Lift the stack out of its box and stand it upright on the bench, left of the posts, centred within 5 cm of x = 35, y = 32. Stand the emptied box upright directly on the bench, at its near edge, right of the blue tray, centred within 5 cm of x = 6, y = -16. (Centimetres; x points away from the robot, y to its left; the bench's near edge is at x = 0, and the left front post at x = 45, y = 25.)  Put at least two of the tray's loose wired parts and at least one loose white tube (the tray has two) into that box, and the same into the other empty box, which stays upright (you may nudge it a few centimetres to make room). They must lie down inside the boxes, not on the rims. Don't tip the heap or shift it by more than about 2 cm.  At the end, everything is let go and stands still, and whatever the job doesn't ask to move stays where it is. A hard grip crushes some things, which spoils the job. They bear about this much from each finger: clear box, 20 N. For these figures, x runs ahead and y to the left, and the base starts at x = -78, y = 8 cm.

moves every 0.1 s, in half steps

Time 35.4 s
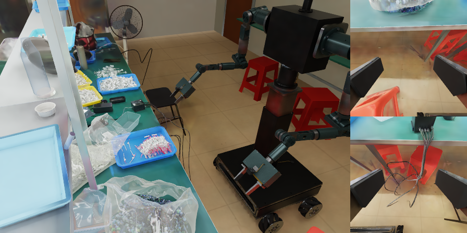C535 R498726631431568474465500594080e627679683 L572722435430565471463502593080e705679483 E500541

L513488488505494498460 B500500498
L529482479509490493460
L546466464515484489467
L556456455518480488481
L559448448518478488493
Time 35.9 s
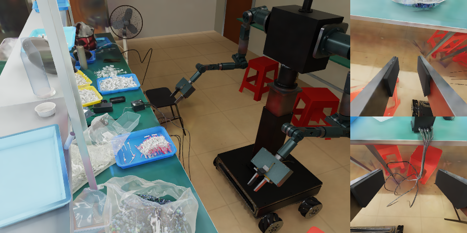C535 R498726631431568474465500594080e627679683 L584715427441575471450494587028e704679479 E500541

L561450448520478486500
L559448448520478486500
L561448446518478486500
L559446446518478486500
L559446448520478486500
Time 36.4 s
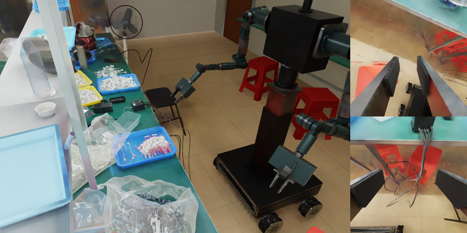C535 R498726631431568474465500594080e627679683 L601701413458588476432488572027e697676469 E500541

L558446445520478488500e450484464
L560448444518476486500e446482462
L556450449518478488500
L553450452520480488500
L540462462514484491500
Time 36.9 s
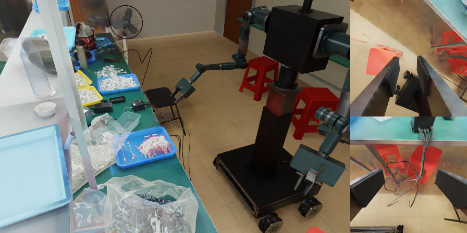C535 R498726631431568474465500594080e627679683 L616688400474595485418486555027e686671458 E500541

L529472470508488495500
L513490488505494498500
L501498496e488498504
Le489500506
L499504502
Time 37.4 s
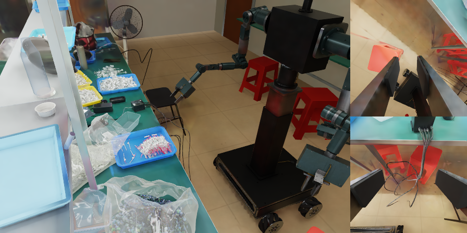C535 R498726631431568474465500594080e627679683 L619685397476596487415486551027e682669455 E500541

L499504502
L499504502
hold
B505499497
B510499493
B514498490
B518497488
B519497487
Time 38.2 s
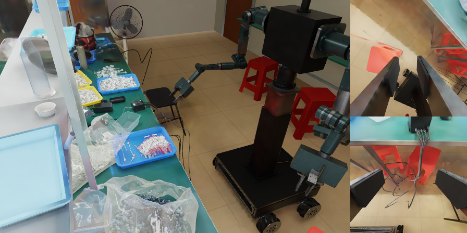C535 R496726634431568475467500594080e626679683 L613686398476596487416486552027e677669454 E500541

B519497486
B519497486
B519497486
B519497486
B519497486
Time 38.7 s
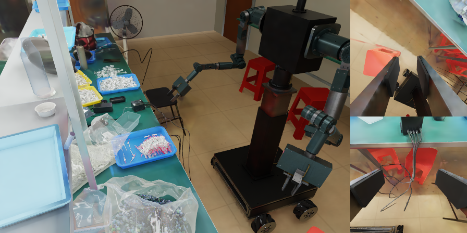C535 R492726638430568478470500595080e623679683 L600686398475596488418486555027e667669453 E500541

B519497487
B519497487
B519497487
B519497486
B519496486
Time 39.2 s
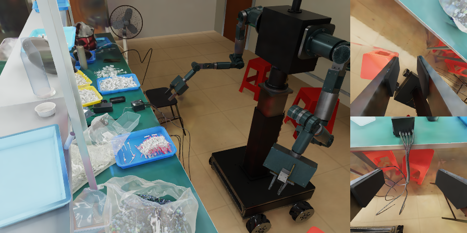C535 R487726643429568480473500596080e620679683 L588686400475596489420486558027e656669452 E500541

B519496486
B519496486
B519497486
B519497486
B519497486
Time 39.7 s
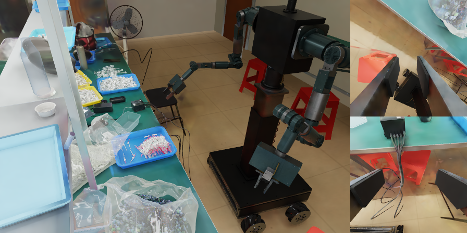C535 R483726648428568483476500597080e618679684 L576686401475596490422486560027e646669452 E500541

B519497487
B519497487
B519497486
B519497486
B519497486
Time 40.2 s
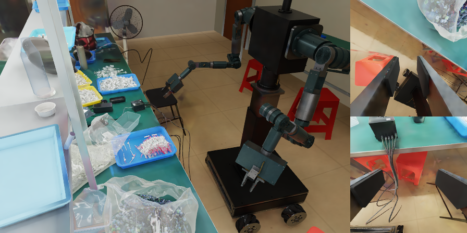C535 R479726653428568485480500598080e615679684 L564686403474596491424486563027e635669451 E500541

B519497486
B519497487
B519497487
B519497486
B519497486
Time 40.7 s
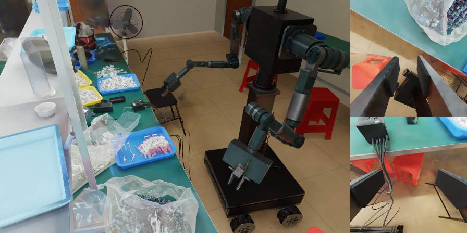C535 R476726658427568487483500599080e612679685 L552686406474596492426486565027e625669451 E500541

B519497486
B519497486
B519497487
B519497486
B519497486
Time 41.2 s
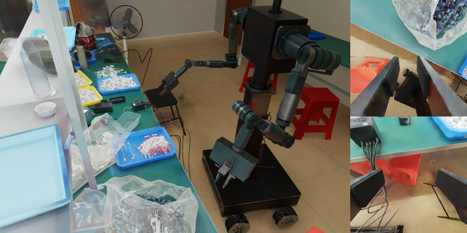C535 R472726663427568490486500599080e610679686 L540686409474596493428486568027e614669452 E500541

B519497486
B520497486
B520497486
B520497486
B519497486
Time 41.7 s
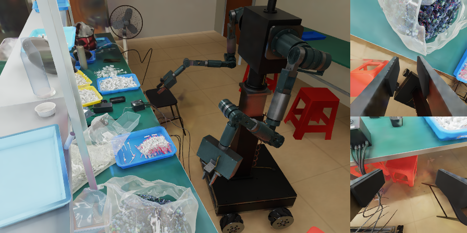C535 R469726669427568492490500599080e607679687 L528686412474596493430486570027e604669453 E500541

B519497487
B519497487
B519497487
B519497486
B519497486
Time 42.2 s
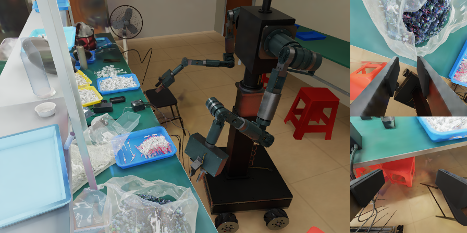C535 R466726674427568495493500600080e604679687 L517686416473596494433486572027e594669454 E500541

B519497486
B519497487
B519497487
B519497487
B519497486
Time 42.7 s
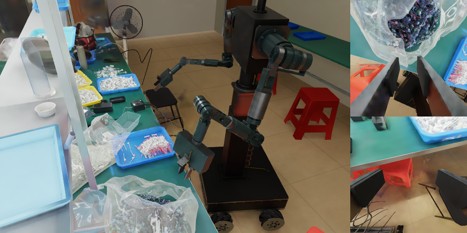C535 R463726680426568497496500600080e602679688 L505686420473596495435486575027e583669455 E500541

B519497486
B519497486
B519497486
B519497486
B519497486
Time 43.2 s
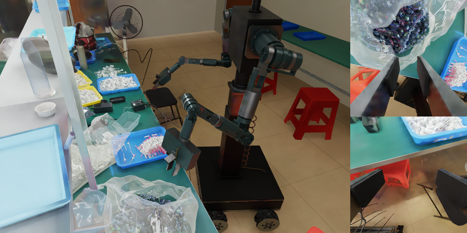C535 R460726686426568499499500600080e599679690 L494686424473596496438486577027e573669457 E500541

B519497486
B520497486
B520497486
B520497486
B519497487
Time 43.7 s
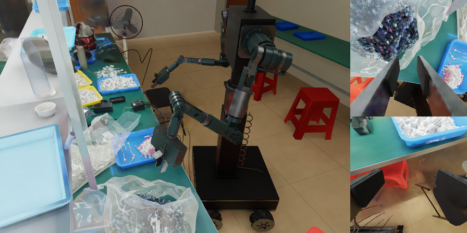C535 R457726691426568502503500600080e596679691 L482686429473596497440486579027e562669459 E500541

B519497487
B519497487
B519498486
B519498486
B519498486
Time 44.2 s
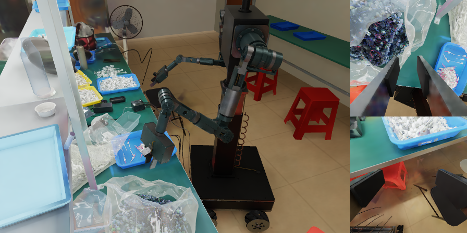C535 R455726697427568504506500600080e594679692 L471686434473596498443486581027e552669462 E500541

B519497486
B519497486
B519497486
B519497486
B519497486
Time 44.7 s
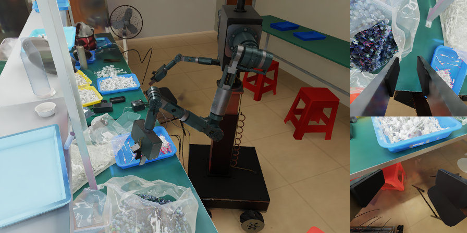C535 R453726703427568507509500600080e591679693 L460686440473596499445486583027e542669464 E500541

B520497487
B520497487
B520497487
B519497486
B519497486
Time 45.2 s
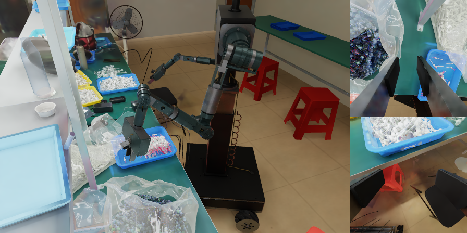C535 R450726709427568509513500599080e589679695 L449686445473596500448486584027e532669468 E500541

B519497486
B519498486
B519498486
B515498490
B510499494
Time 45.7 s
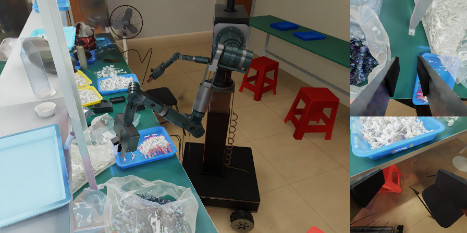C535 R449726715427568511516500599080e587679696 L439686451473596501451486586027e523669471 E500541

B505499497
hold
hold
hold
L497502494e497498496
L488506477498504500500e493494491
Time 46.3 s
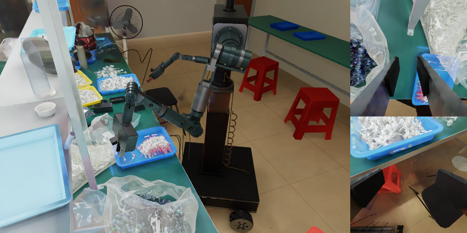C535 R449726715427568512516500599080e586679696 L438687451473596501452486587027e521668471 E500541

L477512457496508501500e486488486
L468516436496510501500e480482477
L463520417496512501500e475476471
L460522399496512503500e473472466
L463524388499512504500e472468464
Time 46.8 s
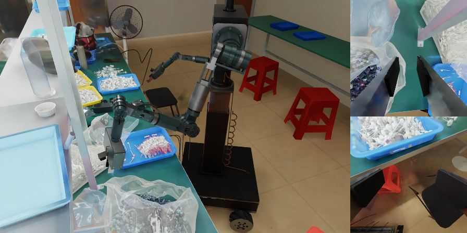C535 R449726715427568512516500599080e586679696 L429692431472596501462488592027e516663464 E500541

L468526381499514506500e470464462
L473526377499514508500e472462460
L480526380500512510500e474460459
L487526385500512510500e476458461
L492528396500512512500e478458463
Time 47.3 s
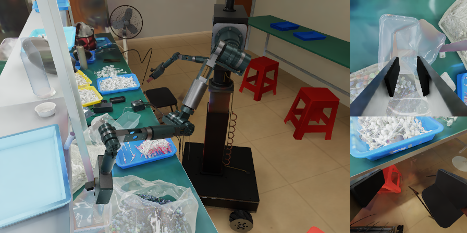C535 R449726715427568512516500599080e586679696 L423700400464593504477487596027e510653454 E500541

L494526410502510514500e483460466
L497524426502508512500e485464468
L499520439500506512500e488468474
L501516453500506510500e491476481
L501512469501504508500e494480485
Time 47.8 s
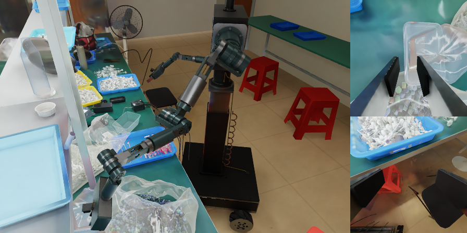C535 R449726715427568512516500599080e586679696 L422706383455589507486485598027e506645447 E500541

L500506484e497488490
L499502494e499496496
hold
hold
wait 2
L496508501
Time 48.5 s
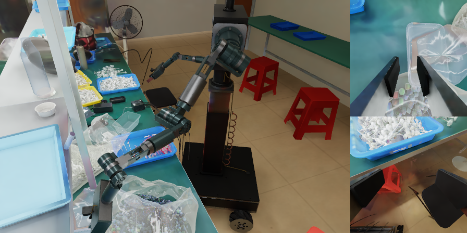C535 R449726715427568512516500599080e586679696 L422706382453588508486484598027e506644446 E500541

L492516503
L493520505
L492520503
L492520503498498500500
L492520503
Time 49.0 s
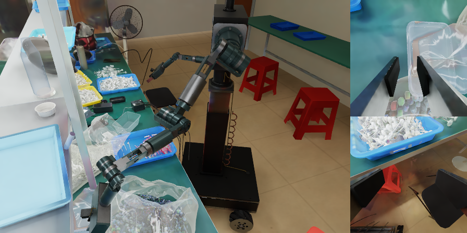C535 R449726715427568512516500599080e586679696 L420711382453588507485485598027e505643446 E500541

L493522505
L493520505
L492520503
L490520501
L490518501
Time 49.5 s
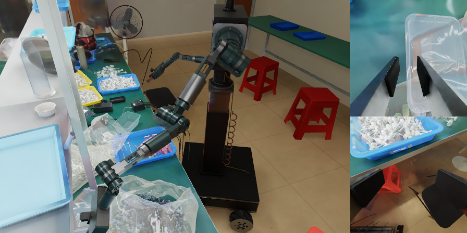C535 R449726715427568512516500599080e586679696 L418717383453588507485485598027e504642446 E500541

L490518503
L490518501
L490518501
L494510501500500500482
L498502500500500500482
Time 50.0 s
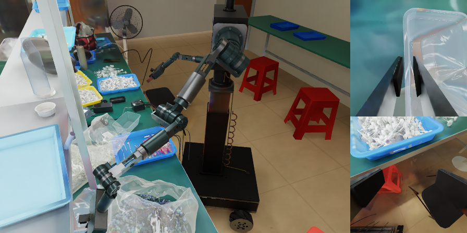C535 R449726715427568512516500599080e586679696 L415720384453588507485485598013e502639445 E500541

L500500500500500500494
hold
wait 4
L500480500
L500460500
L498440500
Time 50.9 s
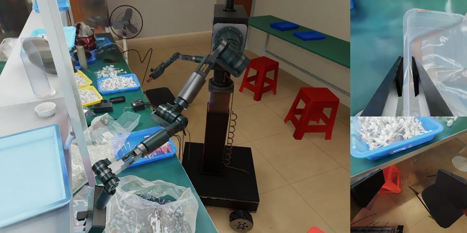C535 R449726715427568512516500599080e586679696 L415714383453588506485485598011e503641446 E500541

L500426498
L516428512500492502500
L530432526500484502500
L547442541500478500500
L558446550500474500500
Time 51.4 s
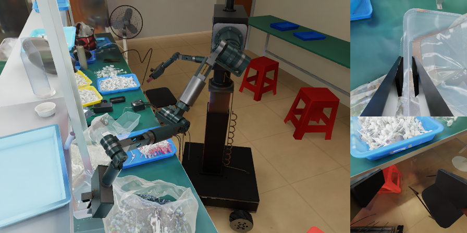C535 R449726715427568512516500599080e586679696 L423695390452588500473485595011e506651457 E500541

L563450557500474502500
L563448555500472502500
L558454552500474500500
L552456549500478500500
L538466537500484502500
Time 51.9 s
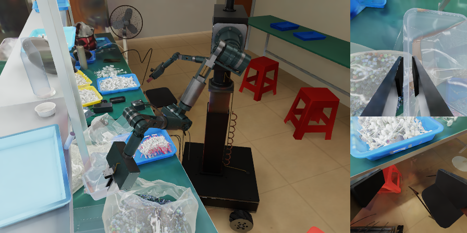C535 R449726715427568512516500599080e586679696 L438683403453588490452485586011e509662474 E500541

L526476524500488502500
L514490512500494500500
L503498504
hold
hold
L499508506500498500500e507506505
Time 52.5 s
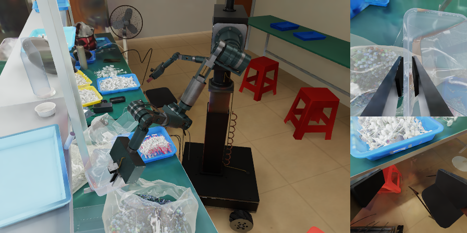C535 R449726715427568512516500599080e586679696 L441681405453588488449484584011e511664478 E500541

L499532520498492498500e525520518
L500560538497486494500e550536535
L503580560497484494500e570544546
L509590575497482496500e585548554
L515592585502482500500e592542557
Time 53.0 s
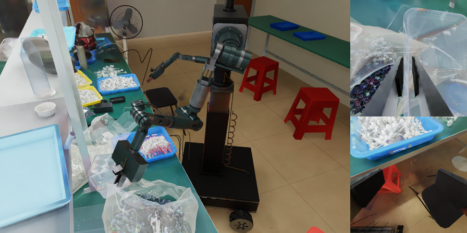C535 R449726715427568512516500599080e586679696 L441698418457588479436487576011e525672487 E500541

L517584584504484501500e587532552
L517564570505488503500e571522542
L513540547502494502500e547512527
L507516519e518504511
L501504504
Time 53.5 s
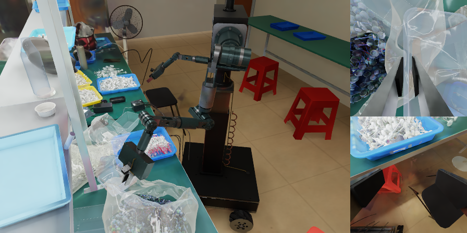C535 R449726715427568512516500599080e586679696 L445710430458588478431485571011e538677496 E500541

hold
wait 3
L500510500
L500520500
L502522500
L500522502
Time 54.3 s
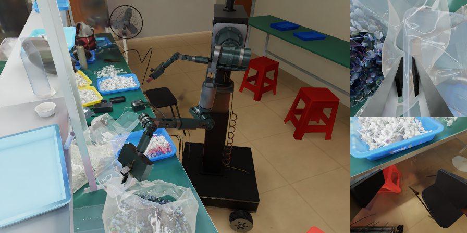C535 R449726715427568512516500599080e586679696 L444712430457588478431484571011e539677496 E500541

L500524502
L500524500
L502524500
L500524502
L500524502e517504489
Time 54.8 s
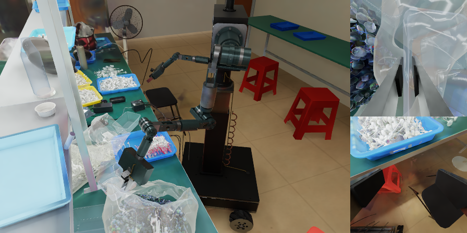C535 R449726715427568512516500599080e586679696 L443719431457588478431484571011e541677496 E500541

L502524500e518504487
L502524498
L500524500
L500514502502500502514
L502504502502500500514
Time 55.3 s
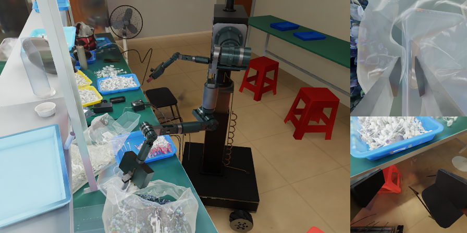C535 R449726715427568512516500599080e586679696 L443724431457588478431483570022e543678495 E500541

L502500500500500500505
hold
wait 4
L509484503
L517468507
L513452508
